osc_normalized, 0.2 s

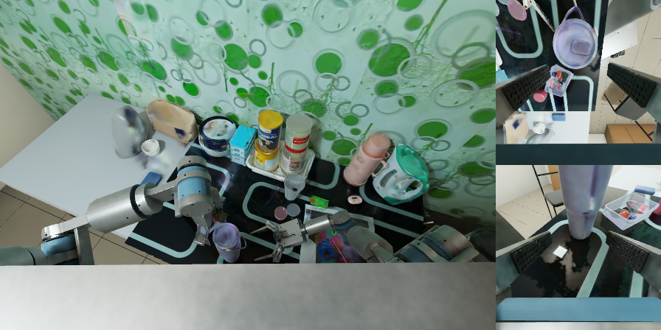R 315 -19 201, -11 82 -56, 99 14 1, 92. L 317 108 403, 0 0 -100, -94 35 0, 92. Base. Camera 55 -2 1149, 57 0 -82, -1 -100 0

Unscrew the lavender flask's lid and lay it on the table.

[0.029, 0.119, 0.036, 0.118, 0.013, -0.026, -1.00, 0.028, 0.017, -0.059, 0.011, -0.003, -0.002, -0.97, 0.000, 0.000, 0.000]
